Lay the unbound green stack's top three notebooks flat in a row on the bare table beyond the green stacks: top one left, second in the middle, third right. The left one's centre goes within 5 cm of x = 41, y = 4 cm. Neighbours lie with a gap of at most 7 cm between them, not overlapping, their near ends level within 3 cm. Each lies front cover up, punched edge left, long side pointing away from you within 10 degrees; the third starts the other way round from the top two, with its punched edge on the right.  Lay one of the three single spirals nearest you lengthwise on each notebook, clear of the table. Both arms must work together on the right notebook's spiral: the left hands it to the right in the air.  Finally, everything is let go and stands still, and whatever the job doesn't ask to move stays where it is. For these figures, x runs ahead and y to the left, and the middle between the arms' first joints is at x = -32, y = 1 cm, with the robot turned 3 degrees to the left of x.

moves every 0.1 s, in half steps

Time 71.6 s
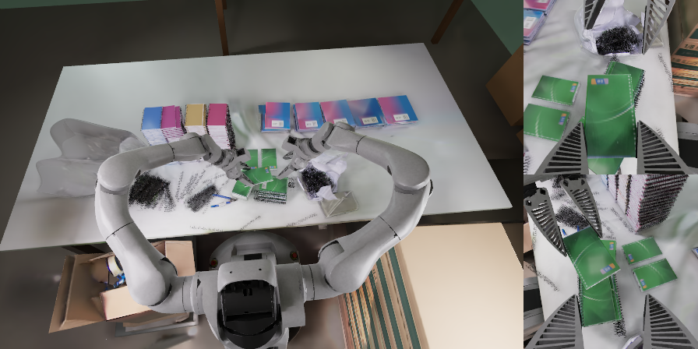C562 R520777405458590512528501596095e601673331 L488787399545589511526499403076e408661336

R468504476501472498500e490514515 L531490510502536501500
R479510485500482500500 L522494508503524500500e520518514
R481510492500486500500 L516496506501516498500e509516511
R479508498503488500500 L510500503500512500500
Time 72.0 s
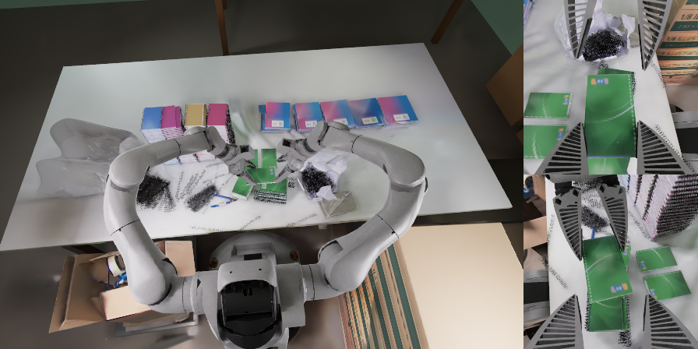C562 R515778402456590506516501599095e599675333 L491786400546589504510499400076e413663339

R477508496503490500500 L510498506500512500500
R481506497501492498500 L512498505500510500500
R484506500501492498500 L509498505503508500500
R489504501501494498500 L507498504503508500500
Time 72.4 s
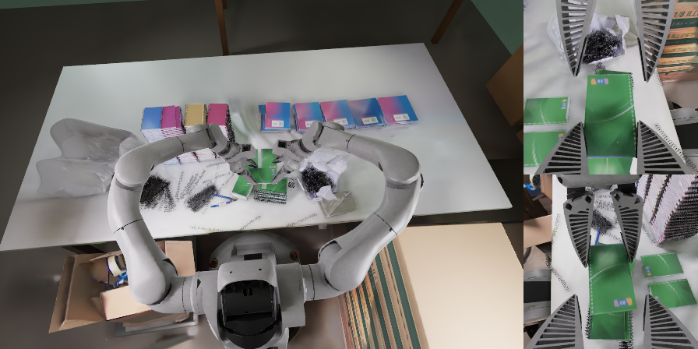C562 R511779401457590504511501599095e597675336 L493785400545589501504499400076e415664340

R492504501502494501500 L507498504501508498500
R492504501502494501500 L506498505501506498500
R492504501 L507498504503506500500
R490504502501496498500 L507498504502506501500
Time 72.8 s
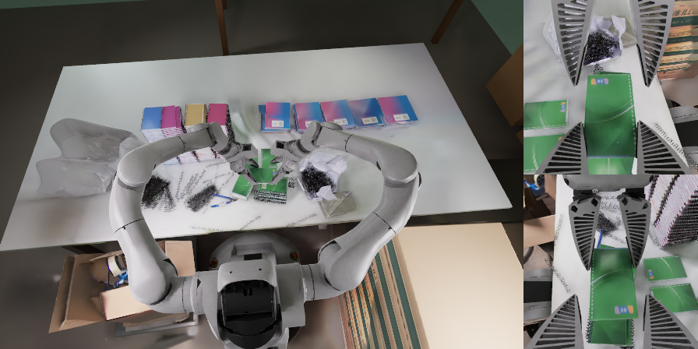C562 R510779400456590503508501600095e596675336 L493785400545589499500499400076e416664340

R495504503 L505498504
R499502504 L503500505
L503500503
hold
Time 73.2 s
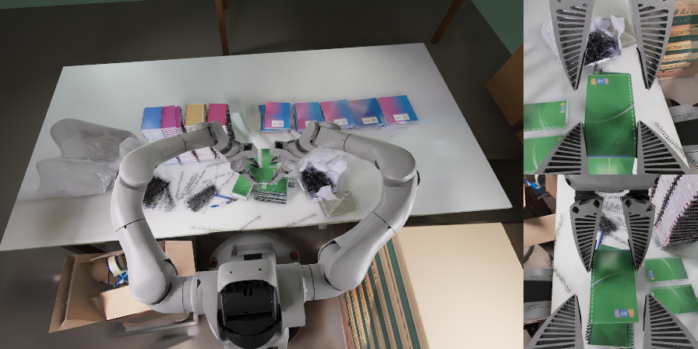C562 R509779400456590503507501600095e596675337 L494785400545589499499499400076e417664341

hold
hold
hold
hold
